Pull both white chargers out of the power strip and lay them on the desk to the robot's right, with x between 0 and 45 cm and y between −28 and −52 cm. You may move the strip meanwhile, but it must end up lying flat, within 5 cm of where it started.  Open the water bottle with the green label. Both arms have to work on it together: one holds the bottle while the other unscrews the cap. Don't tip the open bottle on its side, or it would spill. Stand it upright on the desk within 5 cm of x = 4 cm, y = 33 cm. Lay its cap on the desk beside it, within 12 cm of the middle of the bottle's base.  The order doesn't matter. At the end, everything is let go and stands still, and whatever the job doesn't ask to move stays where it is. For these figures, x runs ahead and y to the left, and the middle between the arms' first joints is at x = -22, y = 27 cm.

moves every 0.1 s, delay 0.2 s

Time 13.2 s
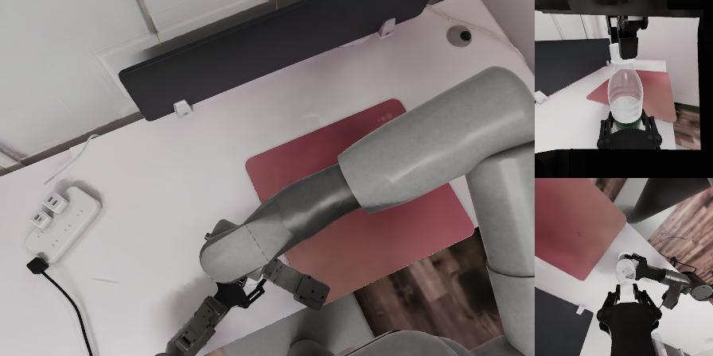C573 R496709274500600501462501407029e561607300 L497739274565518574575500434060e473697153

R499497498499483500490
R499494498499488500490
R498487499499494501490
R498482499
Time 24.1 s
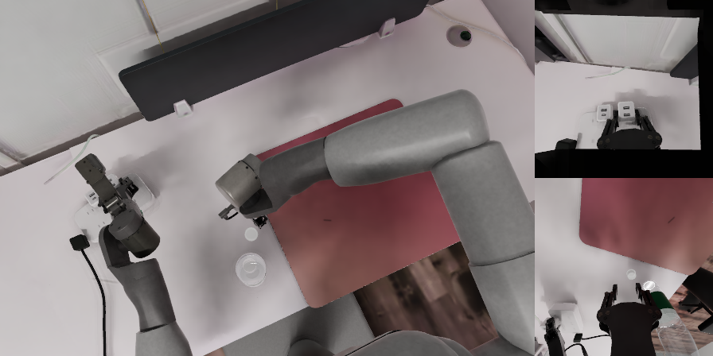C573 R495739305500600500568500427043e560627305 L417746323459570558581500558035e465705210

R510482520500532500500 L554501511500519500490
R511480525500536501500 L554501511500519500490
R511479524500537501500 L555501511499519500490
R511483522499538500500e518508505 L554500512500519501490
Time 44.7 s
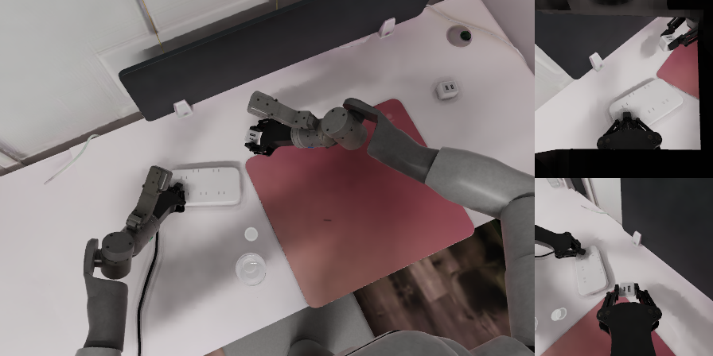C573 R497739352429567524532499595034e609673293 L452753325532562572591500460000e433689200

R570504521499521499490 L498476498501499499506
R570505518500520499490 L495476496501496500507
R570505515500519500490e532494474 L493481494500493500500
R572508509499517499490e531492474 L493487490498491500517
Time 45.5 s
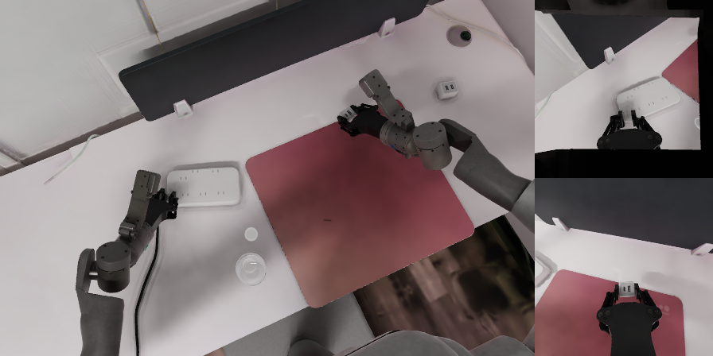C573 R554741367453566558578500562034e638667274 L446746317518567572597499476023e432688192

R573511503500516499490 L491492490498489500514
R575512503499516498490 L496496498500493500513
R575511504499516498490 L498501504501495500507
R575510505499516498490e509488490 L500507511
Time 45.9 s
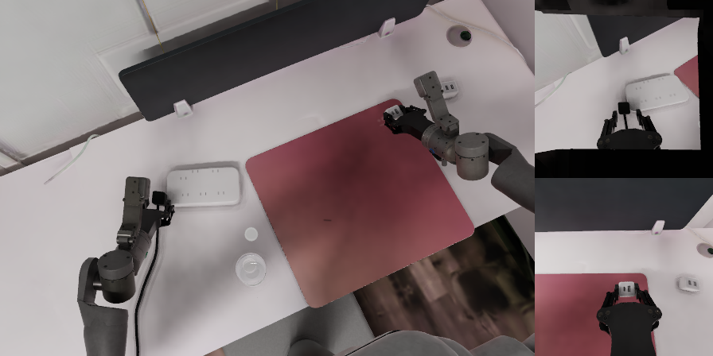C573 R584744369468566568591501542034e646659269 L441746312506571570600500492046e434691188

R574510505499515499490e507492491 L502510514
R565514505500512499490 L503507516
R557516505500508499490 L503504515
R542519505499504500490 L503500512
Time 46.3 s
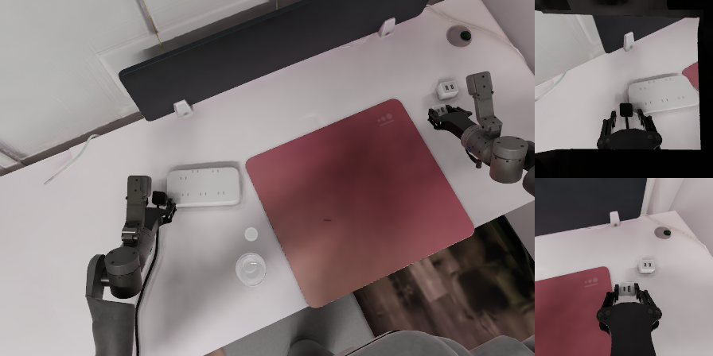C573 R616748373486566573598500519034e649655265 L440752315503572569600501496051e437693190

R534520507 L503499508
R519519505 L503499505501501499460
R511516502 L503499503500501499460
R503511500500500500520 L501498502500500500461
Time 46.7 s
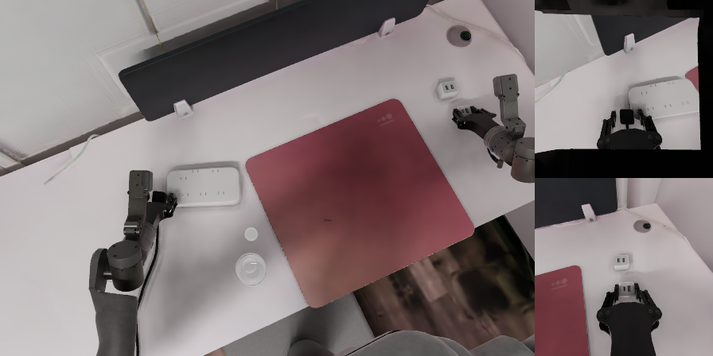C573 R629755375488567573599500516034e648658265 L440752318503571570600500496045e437693193

R502508500500500500520 L502498501501500500471
R500504500500500500517 L502498501501500499471
R500502499 L502498501501501499471
L502498501
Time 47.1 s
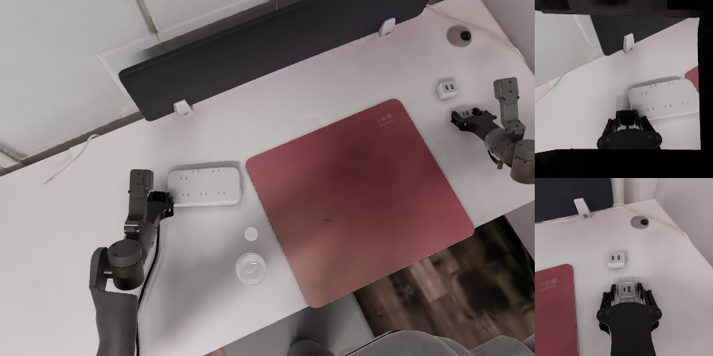C573 R631759375489567574599500515051e646662265 L440752318503571570600500495030e437694193

L501498501e504503500
L501498502e504503500
L501498501
hold
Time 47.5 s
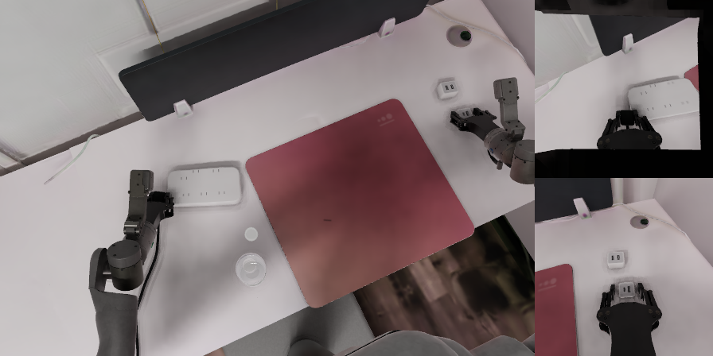C573 R631759375489567574599500515053e646663265 L440752318504571570600500495030e438694193

hold
hold
hold
hold
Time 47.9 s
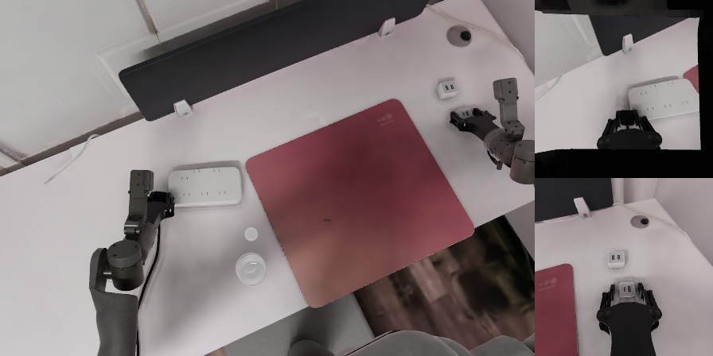C573 R630759375489567574599500515053e646663265 L441752318504571570600499495030e438694193

hold
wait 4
R500495499 L494499497500497500490
R500490498 L489497494500495500490
R500479497 L476496487500490500490
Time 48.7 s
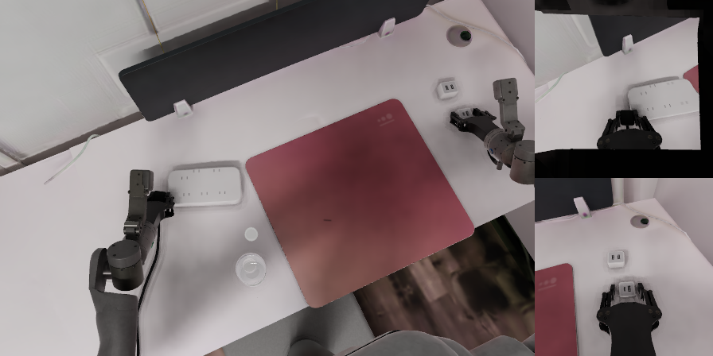C573 R631759375489567573599500515053e646662265 L440752318504571571600500495030e438694193

R499470496 L466495481500486500490
R495463498 L458497476499484501490
R490462499 L458499475499483500490
R486462502 L456500474500482500490
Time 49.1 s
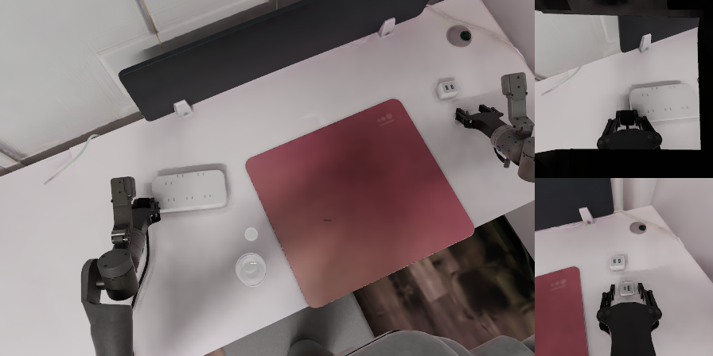C573 R630750374489567574599500514053e650652265 L430750313493571570599500511030e440695188

R484464503 L457501474500482500490
R487473503 L458501474500482500490
R491483502 L458500475500482500490e517509494
R496493500 L458500475500481500490e518510497
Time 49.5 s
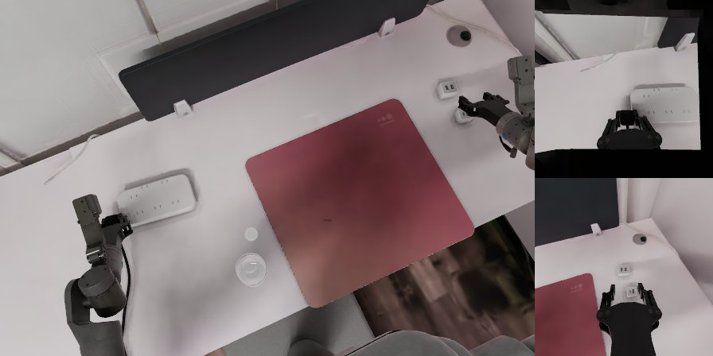C573 R625735375489567574599500515053e651638268 L412750302475571566593500536030e444697182

R498497500 L457501474501481499490
L457501474500481499490
L456500474500480500490
L459500477501481500490
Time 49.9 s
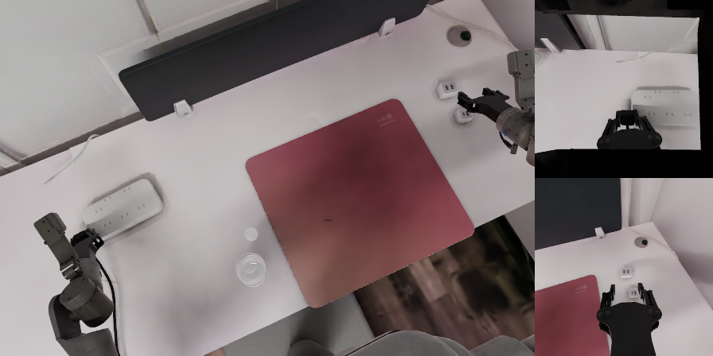C573 R624732375489567574599500515053e651634269 L395750292458571557581500559030e449700181

L459500478501481500490
L465502482500484500490e508505517
L471503486501487500490e506504516
L482504492501491500490
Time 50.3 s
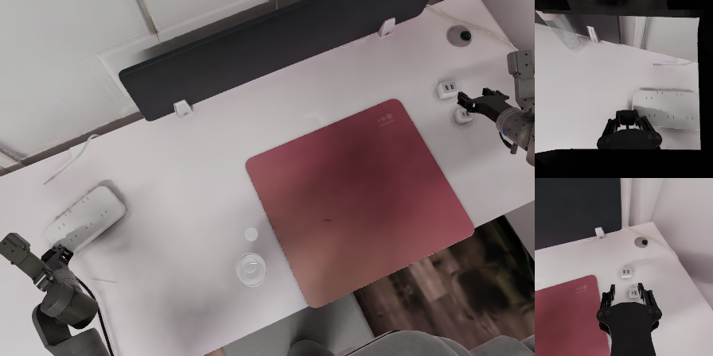C573 R624732375489567574599500515053e651634269 L378751282444571543562501578030e453702185

L488502495500495500490
L495500499
L497499500
hold
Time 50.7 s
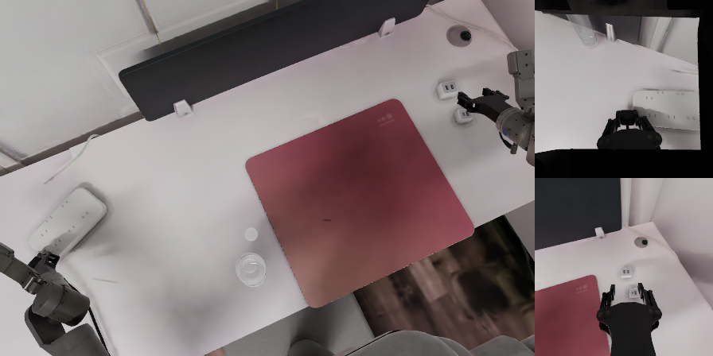C573 R624732375489567574599500515053e651634269 L371752279440571538553500585030e454703189

hold
L499499500500499500525
L499499500500499500525
L500500501500500500521
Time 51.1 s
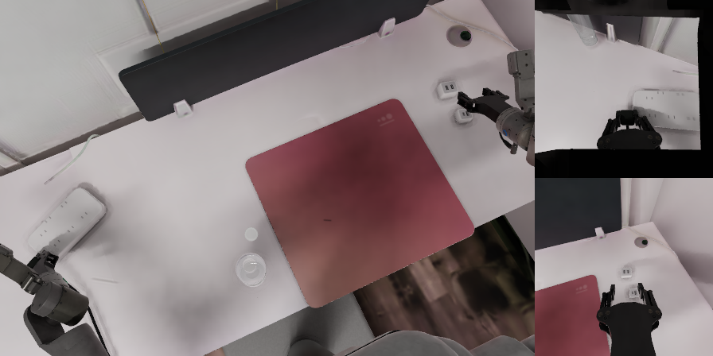C573 R624732375489567574599500515053e651634269 L371752279440571537553500585031e454703189

L501501500500500500505
hold
hold
hold
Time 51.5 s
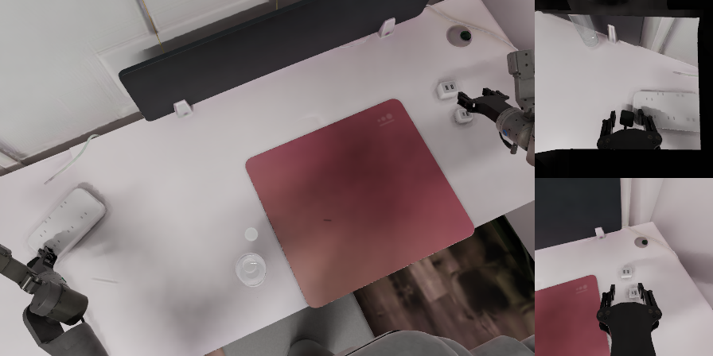C573 R624732375489567574599500515053e651634269 L371752279440571537552500585053e454703189

L502499499
L503496498
L507489496
L508482494
L510475493
L510470493
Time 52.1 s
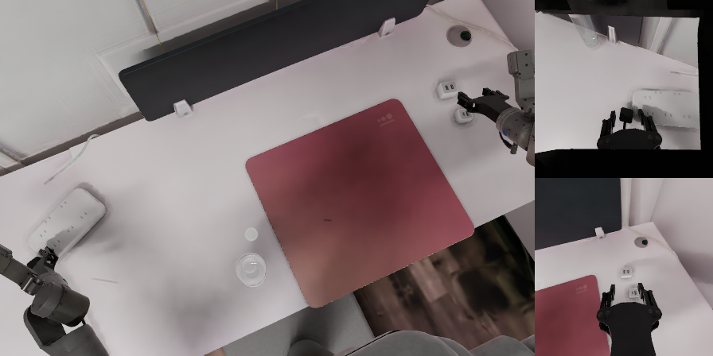C573 R624732375489567574599500515053e651634269 L373749278440571537553500585053e456704188

L510468494
L508468494
L505477495
L503485497e496498495
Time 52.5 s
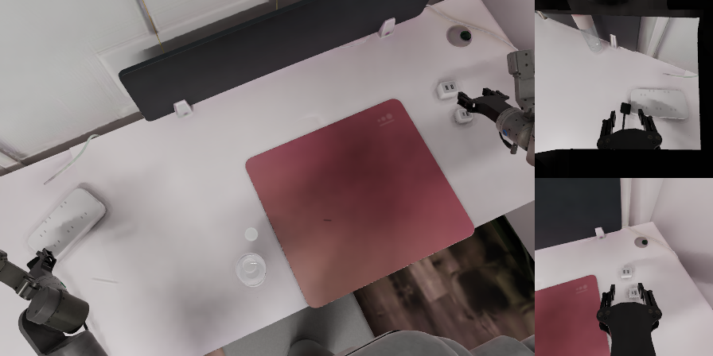C573 R624732375489567574599500515053e651634269 L377737275440571537553500585053e458705187

L502494498e494498494
L499497498
hold
hold
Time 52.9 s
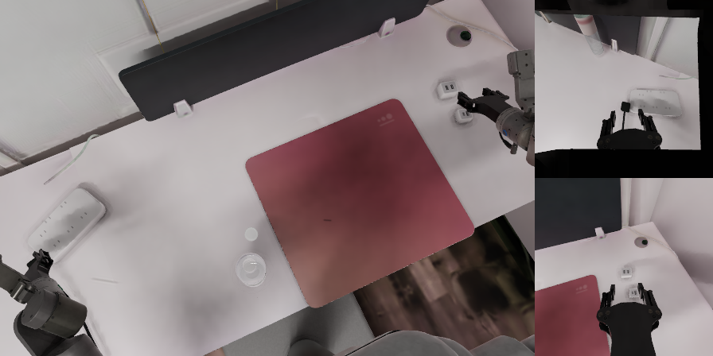C573 R624732375489567574599500515053e651634269 L378732274440571537552500585053e458705186

hold
hold
hold
hold
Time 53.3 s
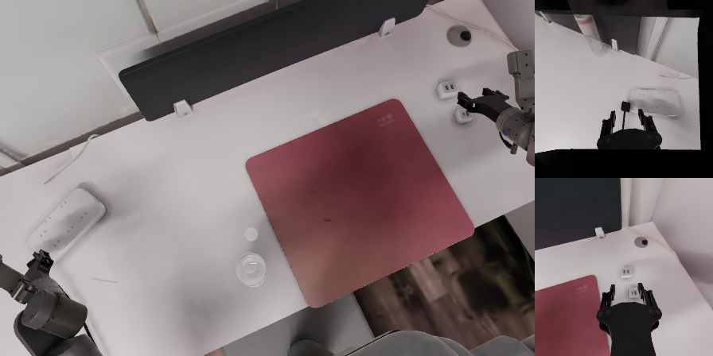C573 R624732375489567574599500515053e651634269 L378732274440571537552500585053e458705186

hold
hold
hold
hold
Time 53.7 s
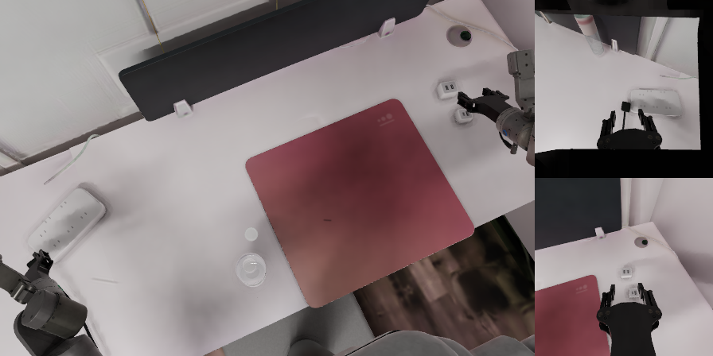C573 R624732375489567574599500515053e651634269 L378732274440571537552500585053e458705186

hold
hold
hold
hold
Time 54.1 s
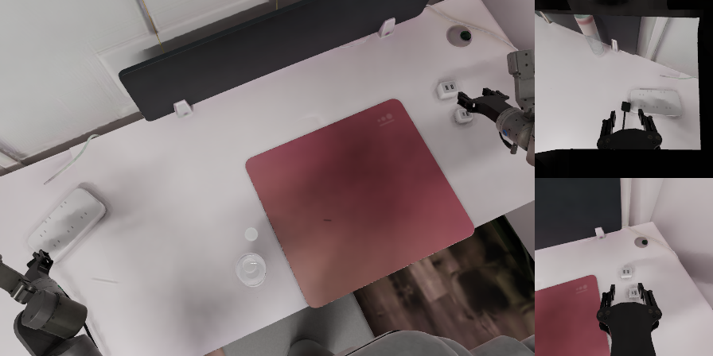C573 R624732375489567574599500515053e651634269 L378732274440571537552500585053e458705186

done
